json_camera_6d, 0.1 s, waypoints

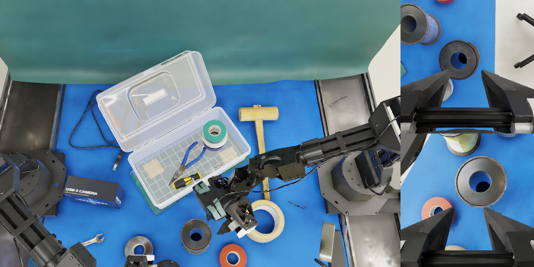R 37 224 871, -42 72 56, -55 -69 47, 37. L -89 338 759, 40 26 88, -1 96 -28, 39. Camera 1018, 2 -40 -91
{"right": {"position": [0.037, 0.224, 0.871], "rotation": [-0.723, 0.112, -0.681, -0.551, -0.689, 0.471], "gripper": 0.037}, "left": {"position": [-0.089, 0.338, 0.759], "rotation": [0.919, -0.105, -0.381, -0.006, 0.960, -0.278], "gripper": 0.039}}

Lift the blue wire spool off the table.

{"right": {"position": [0.015, 0.210, 0.872], "rotation": [-0.755, -0.021, -0.656, -0.443, -0.721, 0.533], "gripper": 0.038}, "left": {"position": [-0.089, 0.337, 0.759], "rotation": [0.917, -0.111, -0.382, -0.002, 0.959, -0.282], "gripper": 0.040}}
